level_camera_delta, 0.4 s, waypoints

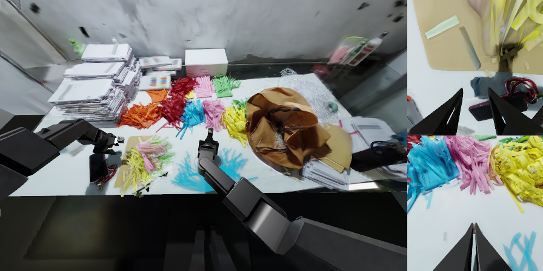R 36 599 296, 13 67 73, 98 0 -18, 4. L -497 597 247, 4 100 0, 13 0 -99, 50. Base. Camera 641, 0 87 49, 100 0 0

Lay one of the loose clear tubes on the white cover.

R487527499498500501517 L500500500500500500499
